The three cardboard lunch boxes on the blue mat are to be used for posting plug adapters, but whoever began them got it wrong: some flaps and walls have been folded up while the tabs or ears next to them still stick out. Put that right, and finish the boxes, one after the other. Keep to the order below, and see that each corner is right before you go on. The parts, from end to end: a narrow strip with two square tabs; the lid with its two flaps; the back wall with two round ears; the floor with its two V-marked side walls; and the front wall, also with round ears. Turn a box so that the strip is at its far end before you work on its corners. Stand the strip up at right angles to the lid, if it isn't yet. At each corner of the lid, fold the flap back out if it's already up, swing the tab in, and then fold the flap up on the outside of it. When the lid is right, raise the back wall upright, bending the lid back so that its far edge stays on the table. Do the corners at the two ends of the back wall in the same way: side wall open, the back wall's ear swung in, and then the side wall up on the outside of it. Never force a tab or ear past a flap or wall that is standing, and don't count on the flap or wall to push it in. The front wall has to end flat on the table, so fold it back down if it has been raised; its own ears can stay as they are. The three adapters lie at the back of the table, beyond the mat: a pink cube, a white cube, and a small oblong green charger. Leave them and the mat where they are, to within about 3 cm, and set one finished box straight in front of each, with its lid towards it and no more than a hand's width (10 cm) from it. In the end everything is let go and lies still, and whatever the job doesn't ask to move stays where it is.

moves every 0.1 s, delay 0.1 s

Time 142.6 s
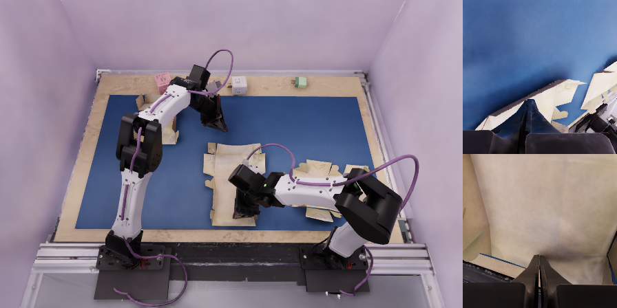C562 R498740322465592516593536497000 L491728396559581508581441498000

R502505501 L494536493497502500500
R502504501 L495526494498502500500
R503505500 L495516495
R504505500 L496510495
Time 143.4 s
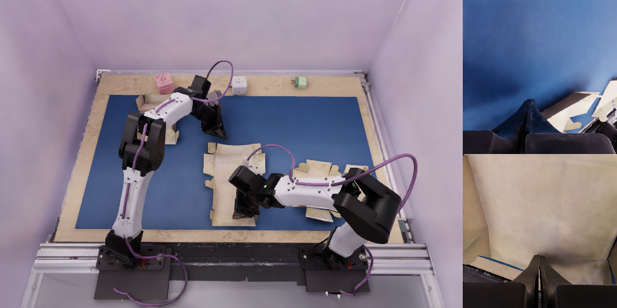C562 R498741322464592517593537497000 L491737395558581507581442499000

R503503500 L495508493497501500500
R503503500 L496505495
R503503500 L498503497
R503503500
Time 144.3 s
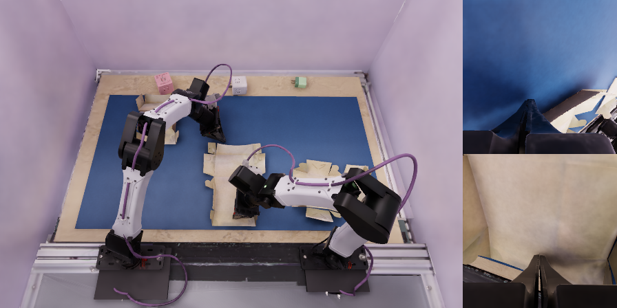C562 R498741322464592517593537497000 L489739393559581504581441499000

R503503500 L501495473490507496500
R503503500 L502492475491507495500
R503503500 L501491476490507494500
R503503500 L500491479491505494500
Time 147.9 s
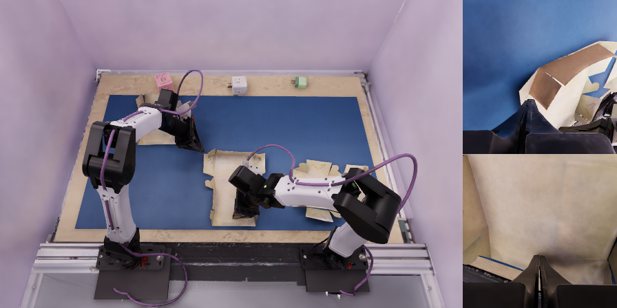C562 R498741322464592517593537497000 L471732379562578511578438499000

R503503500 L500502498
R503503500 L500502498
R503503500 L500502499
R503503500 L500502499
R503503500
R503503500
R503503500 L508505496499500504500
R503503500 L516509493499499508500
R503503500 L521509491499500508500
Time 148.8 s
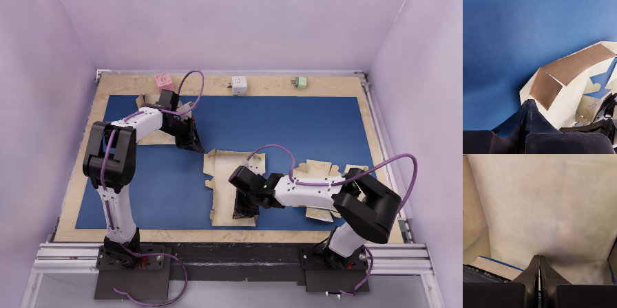C562 R498741322464592517593537497000 L471733378560579510579439500000

R503503500 L522506492499500506500
R503503500 L517503497500498503500
R504503500 L514501501500497501500
R504503500 L513500503501497500500
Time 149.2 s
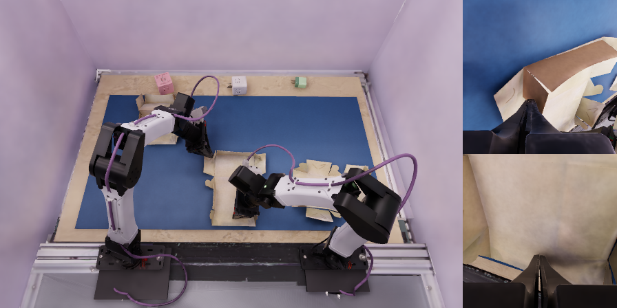C562 R498741322464592517593537497000 L479734374556582508583444498000

R503503500 L512500503501498499500
R504503500 L510500503
R504503500 L506500503
R503503500 L486498493496504496500
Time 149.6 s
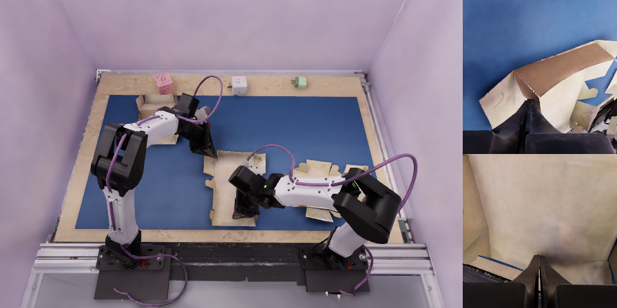C562 R498741322464592517593537497000 L482734374557582508582443499000

R504503500 L468496483492510493500
R504503500 L455497482491509493500
R504503500 L446499486491505495500
R504503500 L463499489494504497500
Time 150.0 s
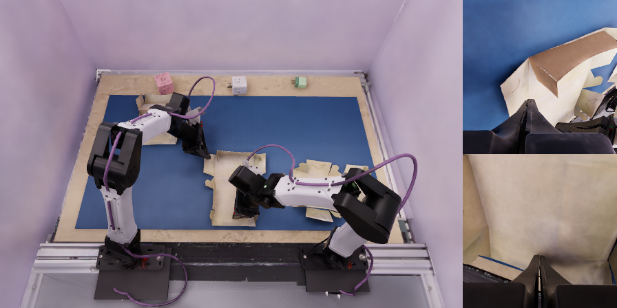C562 R498741322464592517593537497000 L473733373559581503581441500000

R504503500 L483499488496505497500
R504503500 L498498488497506497500
R504503500 L504497489498505496500
R504503500 L504497491498504497500
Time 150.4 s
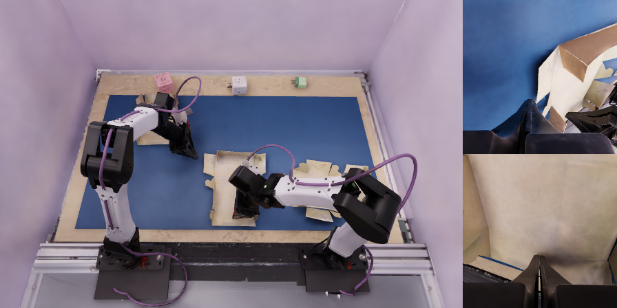C562 R498741322464592517593537497000 L465734372559581501581441501000

R504503500 L503498493498504497500
R504503500 L503498494498503497500
R504503500 L502499496499502498500
R504503500
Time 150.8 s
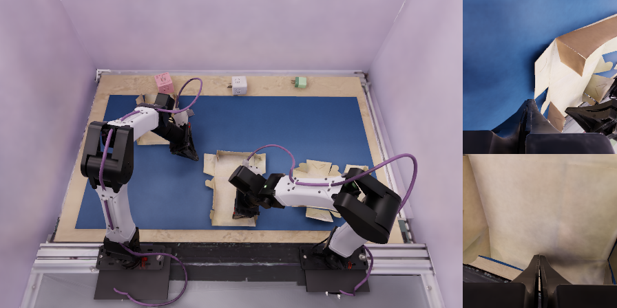C562 R498741322464592517593537497000 L466733371561579498579439500000

R504503499
R504503500
R504503500
R504503500 L493511501500497512500
R504503500 L486520501500495523500
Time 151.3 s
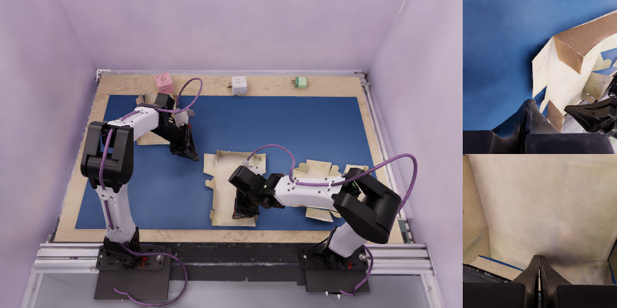C562 R498741322464592517593537497000 L466733370562579498579438499000

R504503500 L493523502502495527500
R504503499 L501522503504494527500
R504503500 L510515505505495520500
R504503500 L515510507506495513500
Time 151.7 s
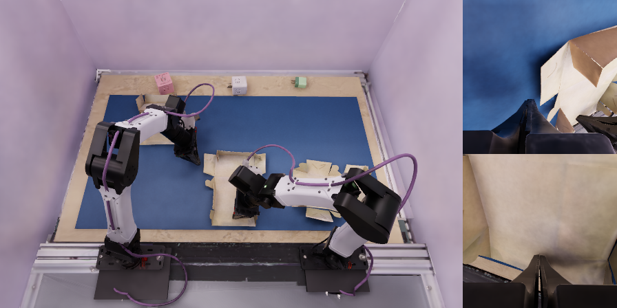C562 R498741322464592517593537497000 L468737368546589498589454497000

R504503500 L517501510504495501500
R504503500 L520493511502495491500
R504503499 L521489511501495487500
R504503499 L522487511500496484500
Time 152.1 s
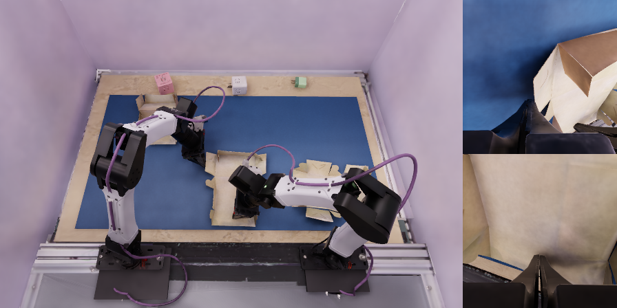C562 R498741322463592517593538497000 L473738367544590499590456496000

R504503500 L518489510500496487500
R504503500 L514491509500496490500
R504503499 L509495508501497494500
R504503500 L506497508501497497500
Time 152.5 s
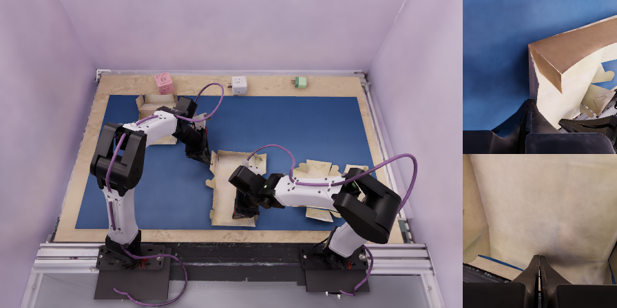C562 R498741322463592517593538497000 L478735367554584498584446497000

R504503499 L503499508501497498500
R504503499 L502499508501496499500
R504503499 L501499509501496499500
R504503500 L502500509501496499500
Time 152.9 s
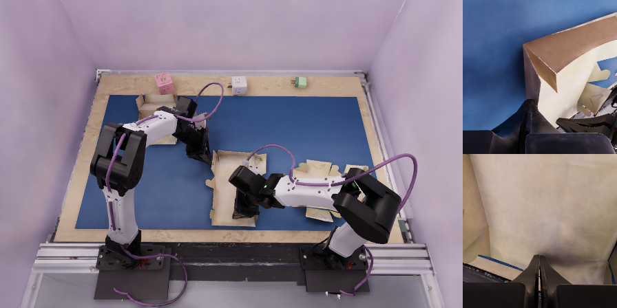C562 R498741322463592517593538497000 L479735367556583498583444497000

R504503499 L501500508502497499500
R504503499 L501500506
R504503500 L501501504
R504503499
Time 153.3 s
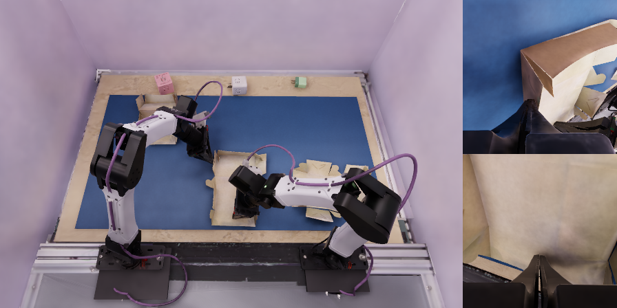C562 R498741322463592517593538497000 L480734369557583500582444498000

R504503500
R504503500 L499501499
R504503499 L499501499
R504503499 L499501498
R504503500 L499501498
R504503500 L499501498
R504503499 L499501499
R504503499 L499501498
R504503499 L499501499
R504503499 L499501499
R504503500 L499501499
R504503500 L499501499
R504503499 L499501499
R504503499 L499501499
R504503500 L499501499
R510496496498500495500 L491494494497500502500
R517488492496500492500 L483486490495501502500
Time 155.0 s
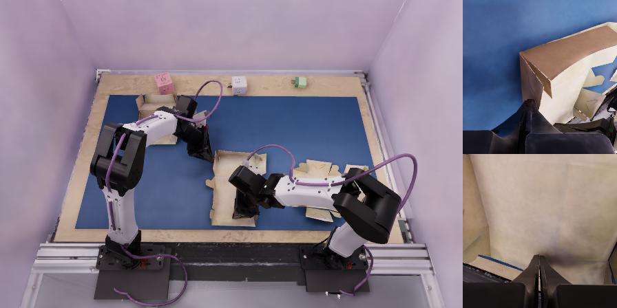C562 R498741322463591517593538497000 L480734369557582501582443499000

R515470493496500493500 L482472492496501502500
R511452495497500495500 L483458499
R502440500 L492448506504501499500
R495435504502500503500 L498443509507502497500
